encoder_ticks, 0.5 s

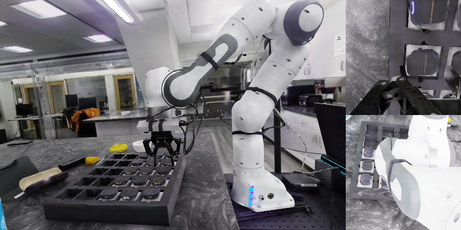R joints -10 -35 25 -165 17 130 89, 320 67 82, 1 0 -100, 100 -2 1, 56. Camera 197 733 349, 11 -99 -13, -99 -10 -8
1929,1645,2334,174,2243,3532,3064,56

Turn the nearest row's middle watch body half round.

1932,1669,2351,168,2251,3560,3091,56
